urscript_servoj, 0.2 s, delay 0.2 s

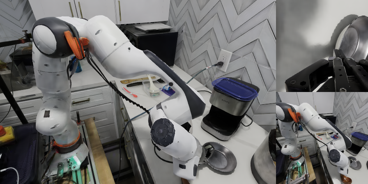R joints -10 12 -32 -128 81 152 -13, 492 -403 28, 63 -8 -77, 76 -10 64, 2. Camera 119 -564 582, 36 74 -57, 90 -44 -2
servoj([-0.1723, 0.2170, -0.5629, -2.2277, 1.4063, 2.6576, -0.2207])
rq_move(248)

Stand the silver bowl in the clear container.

servoj([-0.1572, 0.1554, -0.5759, -2.2438, 1.2996, 2.6713, -0.1272])
rq_move(255)
